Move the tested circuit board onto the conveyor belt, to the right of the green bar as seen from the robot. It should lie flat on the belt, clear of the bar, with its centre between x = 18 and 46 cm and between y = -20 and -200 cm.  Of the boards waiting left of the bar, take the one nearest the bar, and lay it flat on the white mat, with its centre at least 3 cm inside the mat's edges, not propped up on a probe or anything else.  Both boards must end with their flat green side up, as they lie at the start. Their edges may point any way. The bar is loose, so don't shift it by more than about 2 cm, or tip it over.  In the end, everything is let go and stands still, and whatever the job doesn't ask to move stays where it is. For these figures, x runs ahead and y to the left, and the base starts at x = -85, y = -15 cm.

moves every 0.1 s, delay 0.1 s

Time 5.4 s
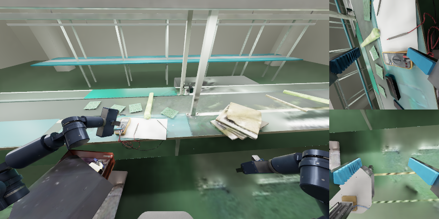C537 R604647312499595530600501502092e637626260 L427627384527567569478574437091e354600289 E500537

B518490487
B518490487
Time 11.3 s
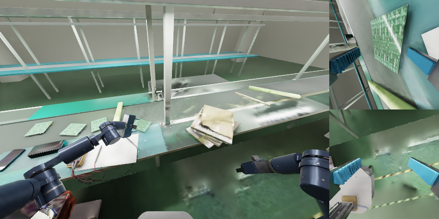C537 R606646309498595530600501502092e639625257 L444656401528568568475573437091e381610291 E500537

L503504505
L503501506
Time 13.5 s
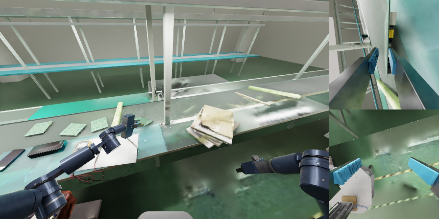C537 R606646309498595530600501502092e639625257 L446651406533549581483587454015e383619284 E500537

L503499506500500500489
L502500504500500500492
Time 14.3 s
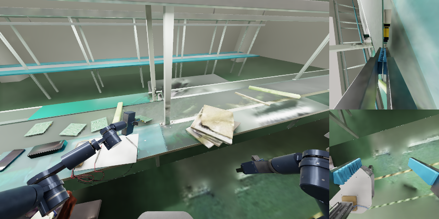C537 R606646309498595530600501502092e639625257 L447647409533549580483587454002e384616287 E500537

L500491501
hold
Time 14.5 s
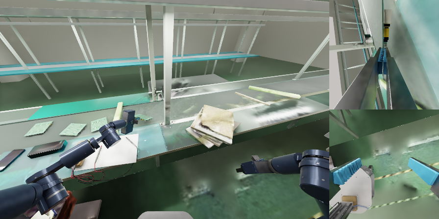C537 R606646309498595530600501502092e639625257 L447642409533549580483587454002e383614288 E500537

hold
hold
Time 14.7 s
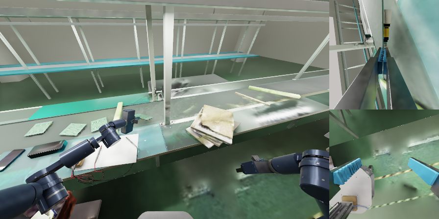C537 R606646309498595530600501502092e639625257 L447642409533549580483587454002e383614288 E500537

hold
L495500507
L490500515500499500498
L482502529500495500498
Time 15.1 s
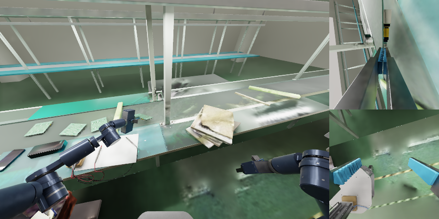C537 R606646309498595530600501502092e639625257 L446642411533549580483587454002e383613289 E500537

L477505540501493500498
L483512533501495499498
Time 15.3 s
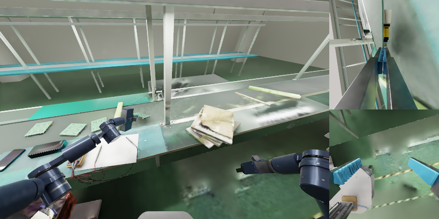C537 R606646309498595530600501502092e639625257 L441644418529550582485587453002e385610292 E500537

L489520523500497499498
L494517512
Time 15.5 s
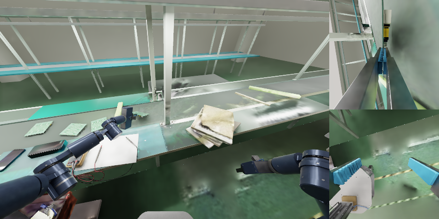C537 R606646309498595530600501502092e639625257 L437648424527549583487587452002e389608295 E500537

L499511504
L500506501500500500514
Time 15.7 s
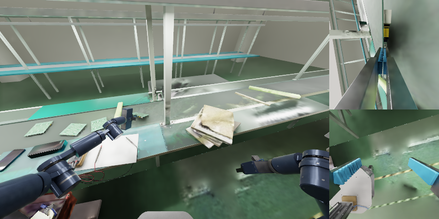C537 R606646309498595530600501502092e639625257 L436651426526549583487587452002e392607296 E500537

L500502499500500500512
L499502498500500500523
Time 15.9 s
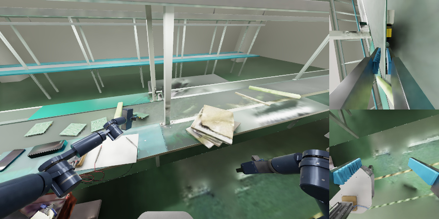C537 R606646309498595530600501502092e639625257 L436652427526549583487587453013e392607296 E500537

L499503499500500500520
L500504500500500500526
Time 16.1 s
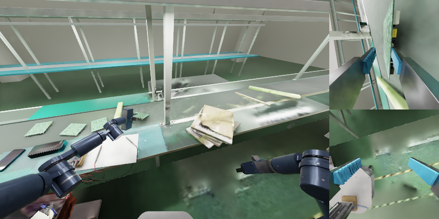C537 R606646309498595530600501502092e639625257 L437652426527549583487587453033e392607296 E500537

L500503500500500500522
L500503501500500500526
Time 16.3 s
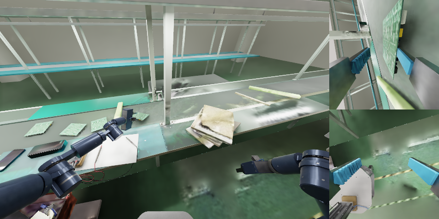C537 R606646309498595530600501502092e639625257 L436652427526549583486587453054e392607295 E500537

L500504502500500500521
L501503502500500500518
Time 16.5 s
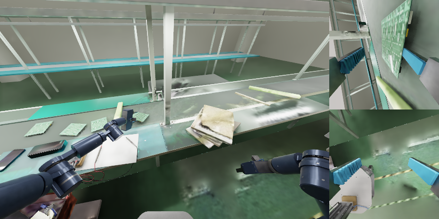C537 R606646309498595530600501502092e639625257 L436654426526549583486587453076e393607296 E500537

L501502503500500500513
L501501502
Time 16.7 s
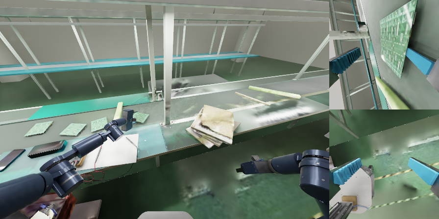C537 R606646309498595530600501502092e639625257 L436655427526549583486587453090e394607296 E500537

hold
hold
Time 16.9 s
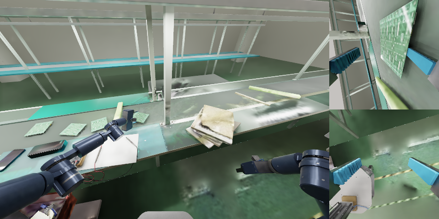C537 R606646309498595530600501502092e639625257 L436655427526549583486587453092e394606296 E500537

hold
L499500497
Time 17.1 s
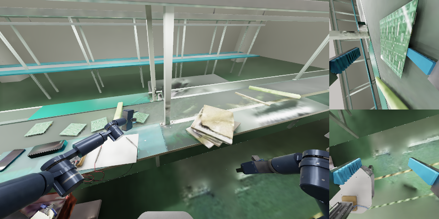C537 R606646309498595530600501502092e639625257 L436655427526549583486587453092e394606296 E500537

L498501494
L497500491
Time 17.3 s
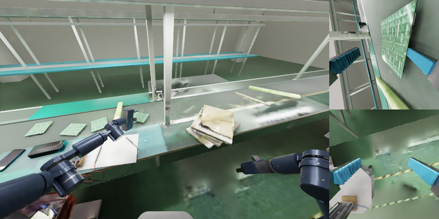C537 R606646309498595530600501502092e639625257 L437654427527549583486587453092e394607296 E500537

L495499488
L493489490
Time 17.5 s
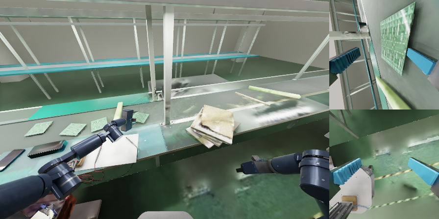C537 R606646309498595530600501502092e639625257 L436654425527549583487587453092e392609294 E500537

L493479492
L478472487498494500500
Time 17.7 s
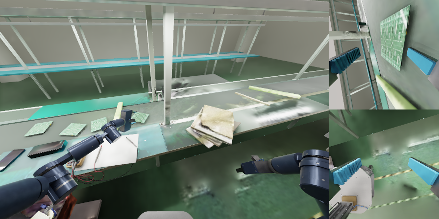C537 R606646309498595530600501502092e639625257 L435651422526549583486587453092e387610292 E500537

L464469482497488499500
L452478478495481500500
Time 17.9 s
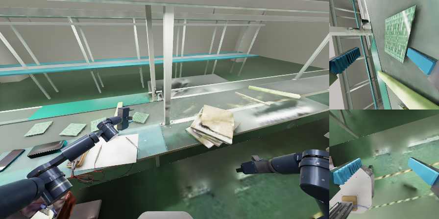C537 R606646309498595530600501502092e639625257 L429643419522550584490586451092e383611290 E500537

L444486476493476500500
L442493477492474500500
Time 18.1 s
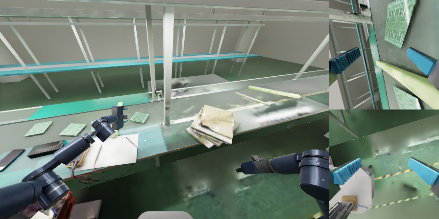C537 R606646309498595530600501502092e639625257 L421640416512553584497585447092e381613288 E500537

L442498478492472500500
L442502478493473499500
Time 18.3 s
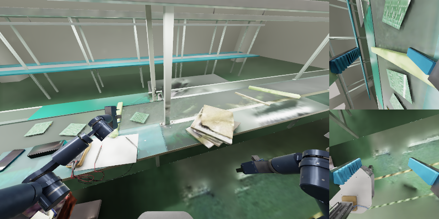C537 R606646309498595530600501502092e639625257 L407638410495558581508581442092e381614287 E500537

L442505479493474499500
L443511481494479500500
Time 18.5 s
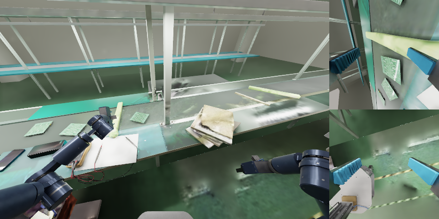C537 R606646309498595530600501502092e639625257 L391640404475564573525577441092e383614287 E500537

L445514482495484500500e484497497
L451519486498492500500e476501490
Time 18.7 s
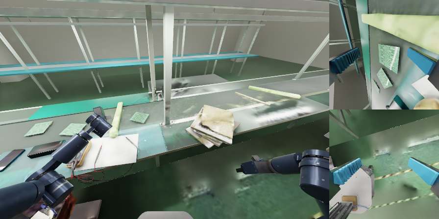C537 R606646309498595530600501502092e639625257 L380641400466567566533575442092e381614287 E500537

L458522491
L473523495
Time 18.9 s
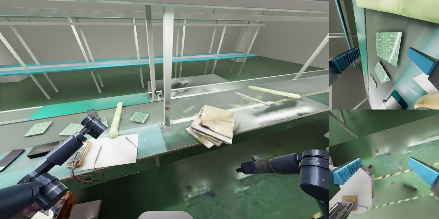C537 R606646309498595530600501502092e639625257 L371644398462567564536574443092e377614286 E500537

L486520500
L492512504
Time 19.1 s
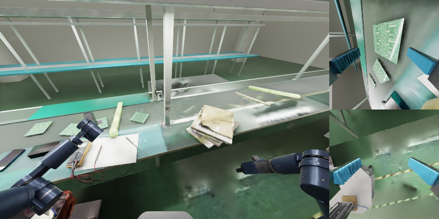C537 R606646309498595530600501502092e639625257 L364650397462567564536574443092e373615282 E500537

L495504507
L497501506
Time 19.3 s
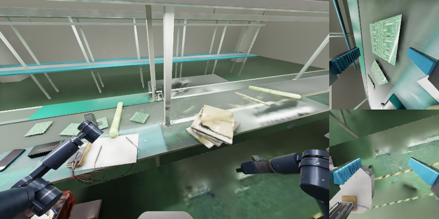C537 R606646309498595530600501502092e639625257 L363653398462567564535574443092e373616282 E500537

L497499505
L498499503
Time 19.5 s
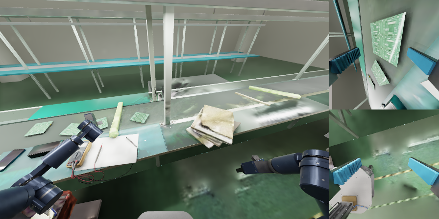C537 R606646309498595530600501502092e639625257 L362653399462567564535574443092e373615283 E500537

L499500502
hold
